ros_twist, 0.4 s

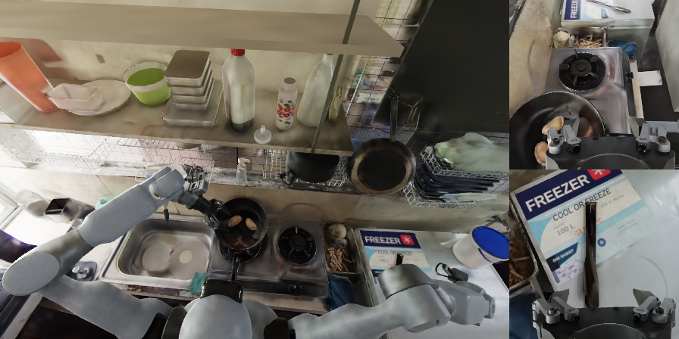R 231 -737 408, 30 -17 -94, -46 -89 1, 90. L 364 56 614, 2 -59 -80, -100 -3 -1, 70. Camera -56 -66 1383, 68 4 -73, 8 -100 2

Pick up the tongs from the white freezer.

right_twist: {linear: {x: 0.038, y: -0.001, z: -0.125}, angular: {x: -0.02, y: -0.01, z: 0.02}}
right_gripper: {position: 0.090}
left_twist: {linear: {x: 0.000, y: 0.000, z: 0.000}, angular: {x: 0.00, y: 0.00, z: 0.00}}
left_gripper: {position: 0.070}
